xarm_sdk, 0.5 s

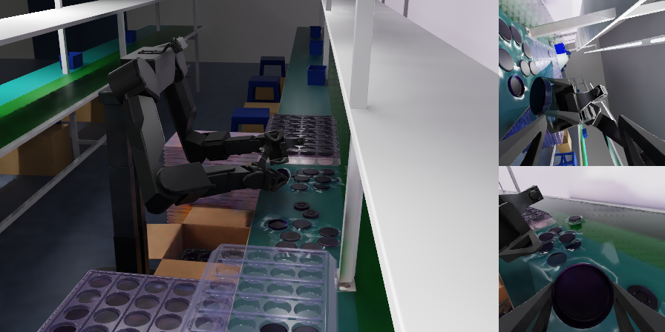R 437 -75 122, 68 70 -23, 70 -71 -9, 61. L 427 16 180, 14 -98 11, -21 8 98, 75. Camera 518 -1829 799, -10 93 -34, 99 10 0
right.set_servo_cartesian([436.9, -74.5, 121.6, -158.2, -75.9, 23.4])
right.set_gripper_position(515)
left.set_servo_cartesian([427.0, 15.9, 179.7, 83.3, -11.0, 9.6])
left.set_gripper_position(634)

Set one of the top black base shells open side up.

right.set_servo_cartesian([435.3, -96.5, 78.6, -175.4, -39.3, 17.5])
right.set_gripper_position(410)
left.set_servo_cartesian([428.1, 15.9, 178.8, 83.4, -10.7, 10.0])
left.set_gripper_position(645)
